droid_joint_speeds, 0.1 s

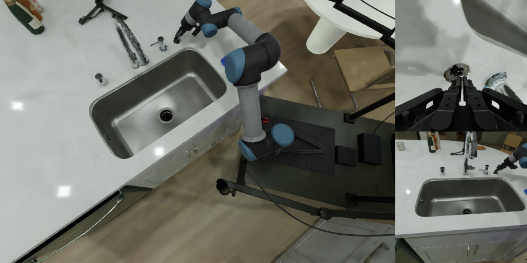R joints -178 -48 68 -124 -58 145, 299 -790 837, 54 -18 -82, 67 69 29, 4. Camera 487 121 1781, -10 -29 -95, -94 34 0

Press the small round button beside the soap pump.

[0.00, 0.01, 0.01, -0.02, 0.00, 0.00, 0.95]
